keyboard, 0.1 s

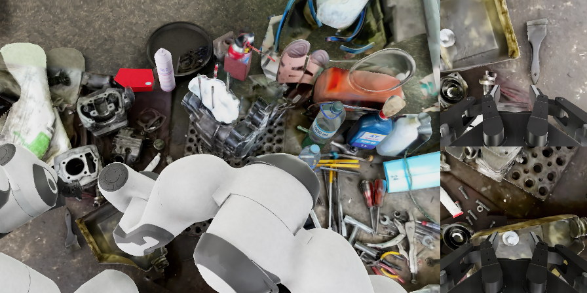R -216 1078 250, 1 100 0, 36 0 -93, 48. L -445 1088 286, 11 99 -5, -94 9 -32, 47. Camera 1182, 2 92 40, 100 -2 0

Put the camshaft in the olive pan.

R> d25 r8 w1 e1 L> d18 f7 w5 i3 e1 j1
